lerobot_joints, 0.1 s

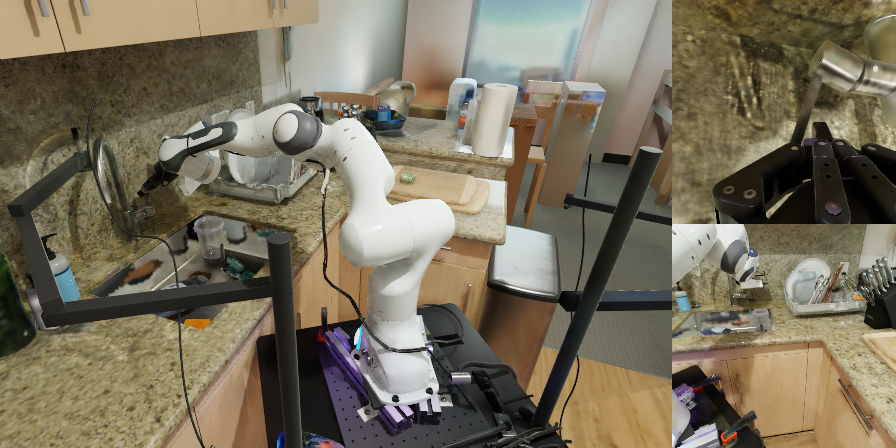R joints 13 60 41 -72 1 163 -49, 667 614 283, 24 73 -64, -94 33 3, 0. Camera -659 302 845, 85 -22 -49, -25 -97 1
{"j1.pos": 12.6, "j2.pos": 59.6, "j3.pos": 41.3, "j4.pos": -71.9, "j5.pos": 1.4, "j6.pos": 163.1, "j7.pos": -48.8, "grip.pos": 0}

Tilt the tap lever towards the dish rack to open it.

{"j1.pos": 13.2, "j2.pos": 60.2, "j3.pos": 40.0, "j4.pos": -70.1, "j5.pos": 0.8, "j6.pos": 162.8, "j7.pos": -48.9, "grip.pos": 0}
